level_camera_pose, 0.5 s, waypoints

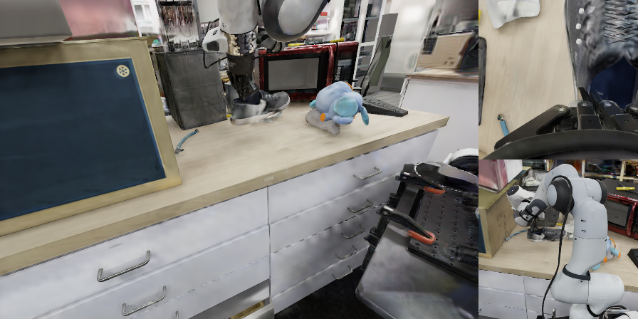R 2 133 633, -1 87 48, 54 41 -73, 6. Camera 283, -4 48 88, 100 9 0
R500533408499587548554541427006

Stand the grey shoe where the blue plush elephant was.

R486546420516592537553523419000
